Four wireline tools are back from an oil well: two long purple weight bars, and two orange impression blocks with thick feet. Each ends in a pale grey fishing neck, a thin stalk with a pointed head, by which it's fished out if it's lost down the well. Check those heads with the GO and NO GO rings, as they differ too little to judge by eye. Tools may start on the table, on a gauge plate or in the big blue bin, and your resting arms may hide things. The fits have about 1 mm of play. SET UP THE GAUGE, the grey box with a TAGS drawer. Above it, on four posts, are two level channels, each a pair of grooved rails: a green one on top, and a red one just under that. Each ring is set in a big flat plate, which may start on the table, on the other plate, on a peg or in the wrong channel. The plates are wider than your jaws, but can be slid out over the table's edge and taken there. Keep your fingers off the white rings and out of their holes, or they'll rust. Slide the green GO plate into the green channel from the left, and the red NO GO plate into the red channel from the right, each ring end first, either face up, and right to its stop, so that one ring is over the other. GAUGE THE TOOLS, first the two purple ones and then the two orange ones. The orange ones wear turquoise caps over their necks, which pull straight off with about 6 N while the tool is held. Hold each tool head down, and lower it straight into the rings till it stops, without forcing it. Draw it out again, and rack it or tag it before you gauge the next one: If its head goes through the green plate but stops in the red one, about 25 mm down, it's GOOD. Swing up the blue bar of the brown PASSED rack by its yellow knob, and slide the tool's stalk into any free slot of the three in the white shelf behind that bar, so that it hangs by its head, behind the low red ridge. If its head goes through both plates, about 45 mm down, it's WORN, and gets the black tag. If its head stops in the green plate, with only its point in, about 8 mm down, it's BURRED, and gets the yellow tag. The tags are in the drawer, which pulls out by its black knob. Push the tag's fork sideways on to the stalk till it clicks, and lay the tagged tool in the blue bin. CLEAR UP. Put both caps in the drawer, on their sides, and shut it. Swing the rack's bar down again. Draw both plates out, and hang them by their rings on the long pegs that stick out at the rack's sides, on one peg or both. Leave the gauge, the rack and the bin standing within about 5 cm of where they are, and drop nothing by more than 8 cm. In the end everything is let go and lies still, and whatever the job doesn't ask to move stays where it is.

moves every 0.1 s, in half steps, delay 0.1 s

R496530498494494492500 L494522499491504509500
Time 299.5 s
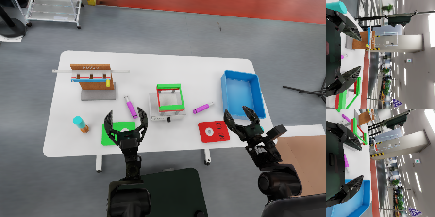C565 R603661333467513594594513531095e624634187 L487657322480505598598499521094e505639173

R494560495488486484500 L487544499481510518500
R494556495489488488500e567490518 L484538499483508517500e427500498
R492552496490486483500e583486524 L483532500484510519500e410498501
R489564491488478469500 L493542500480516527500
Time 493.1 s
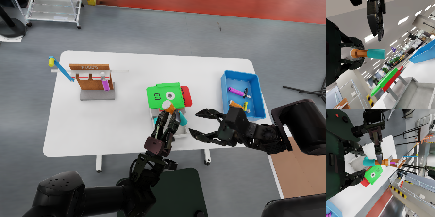C565 R550647303441569541543484589055e668590266 L533642313533474591440568541026e454624232

hold
R484516512501500502500
R470528519501498504500
R467532512496498505500
R477526509
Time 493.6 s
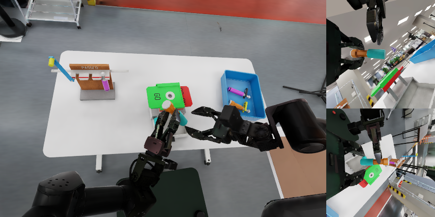C565 R547650306439567542543483589055e666593267 L533642313533474591440568541026e454624232

R480520507
R483518504
R486516505
R490514503
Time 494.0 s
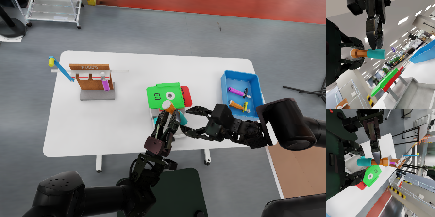C565 R543653308439567542543484589055e662596269 L533642313533474591440568542026e454624232

R490512503
R490512503
R491512504
R492512503
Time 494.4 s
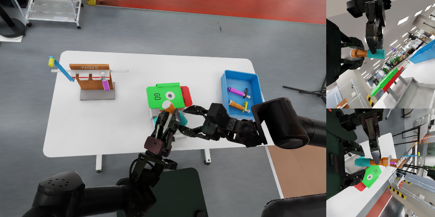C565 R541655309439567542543484589055e660598270 L533642313533474591440568542026e454624232

R494508499
R498504497
hold
hold
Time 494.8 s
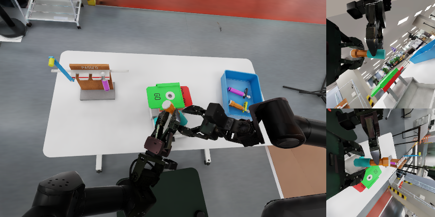C565 R540656310439567541543484589055e660599271 L533642313533474591440568542026e454624232

R500502497501500502460
R500502497501500502460
R501502494497498500460
R499500498500498500466
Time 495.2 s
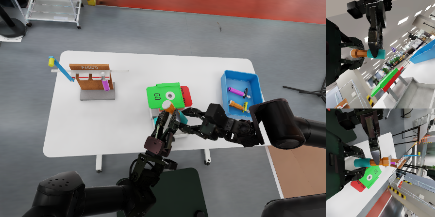C565 R540657310438567542543484589034e660599270 L533642313533474591440568542026e454624232

R500500500500500500466
R499500498500500500466
hold
hold
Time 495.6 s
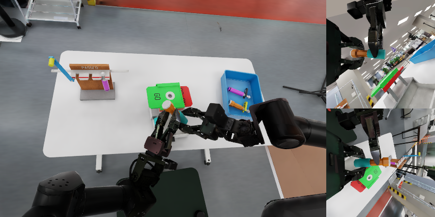C565 R540657309438567541543484589034e660599270 L533642313533474591440568542026e454624232

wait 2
R503504498 L496498501
R506506498 L494494502
R509510496 L492492503
R514514495 L490492503e486502470
R512516496 L490492503e488504469
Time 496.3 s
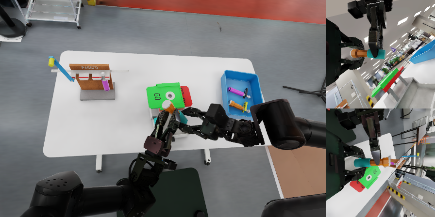C565 R540656310437566542542484589034e661599270 L533641313535474590440568542026e453624231

R511516495 L487494502
R512516496 L491494504
R512514499 L491492504
R512514499 L491492504
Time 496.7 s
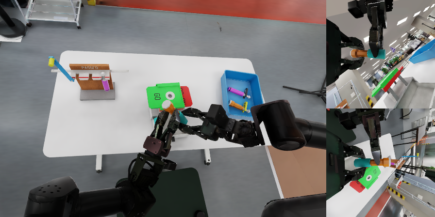C565 R540656309437565541542484589034e661599269 L533641313535475590440568542026e452624228

R512514499 L491492504
R512516499 L492494503
R513516498 L492494503
R513514498 L492494503
R513514498 L492494503
R512516499 L493494505
R512516499 L493494505
R513516498 L493494505
R513516498 L493494505
R513516498 L493494505
R513516498 L493494505
R514516500505510494490 L491494504494492499490
R517518500511518492490 L489492505487484502490
R517522496505510494490 L490496503491488501490
R500506493 L502504496e498506480
R500500497492494503490 L508508494504510499490e497506482
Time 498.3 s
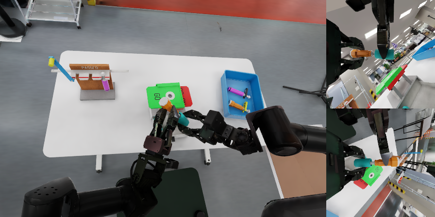C565 R542659309442565549548478585034e660601269 L530639314527479594437570534026e451624227

R499502496486486505490 L508508494510516497490
R502498506486484505490 L508506494515518497490
R503498508485484503490 L511506495515520497490
R503496510492492503490 L511504495509512499490e500504493
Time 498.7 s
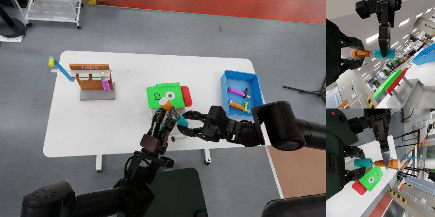C565 R542660307436568535538489592034e662598268 L530639314535470588443568546026e451624225

R504494512 L511504495e499504488
R503496508509510499490 L508512494491494504490
R503496508515516497490 L508514494482488506490
R497498500509510499490 L508510494487494502490
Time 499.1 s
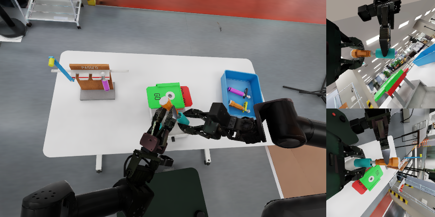C565 R543659309437568538540487591034e663597268 L530638315534470589441567545026e451624225

L510510493
L508510494e502506489
L508510494e502506489
L508510494
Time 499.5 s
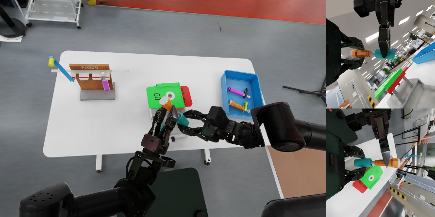C565 R542659308438567541543485589034e662599268 L530638315532473591440568542026e451625224

L510510493
L508508494
L506504498
L504504499
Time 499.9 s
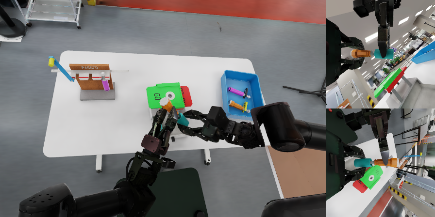C565 R542659308438567541543485589034e662599268 L530639314533474591440568542026e451625223

L502502499
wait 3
R514514500
R528530495
R542544490
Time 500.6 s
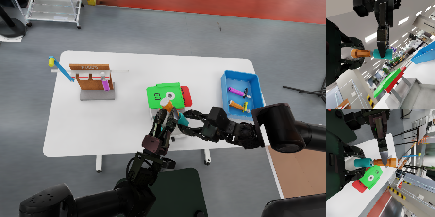C565 R543660308437566542543485589034e663599267 L531639314533474591440569542026e451625223

R543548484
R533552494498490487490
R521558502498482477490 Le501506484
R506548515501478474490 Le500506483
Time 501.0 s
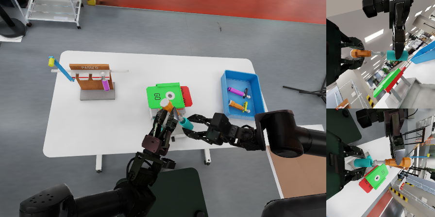C565 R550669308440570539538482591034e666598264 L531640314534474590440568542026e451625223

R499544516500474473490 L496500501
R497540517502474472490 L473504504503500505490
R497536517505474472490 L447508508504500509490
R498536514502474472490 L435512512504498512490
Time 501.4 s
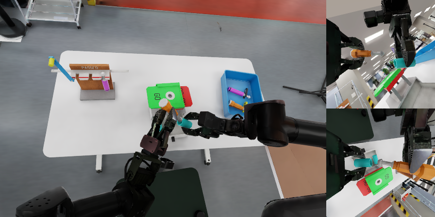C565 R551678312449580531517474595034e658599272 L528640314534474590440567543026e450624221

R499536513501474470490 L441510510505498514490
R500530514502474472490e447494543 L449510507505500514490e477482475
R501530512502474472490e447490540 L451510508504500512490e480484475
R501532509502476472490 L454510508503498510490
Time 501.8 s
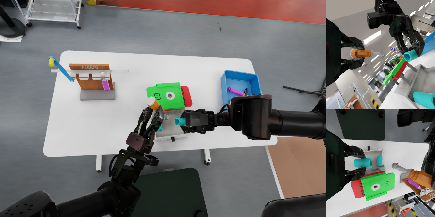C565 R551684315461589524493471596034e648597281 L517642316536474589434560545026e444620218

R501530509504474470490 L462510505502498513490
R504526512502474469490 L466508507504500512490
R505526511502474469490 L466506507504500512490
R505524514504474470490 L470504506504500512490
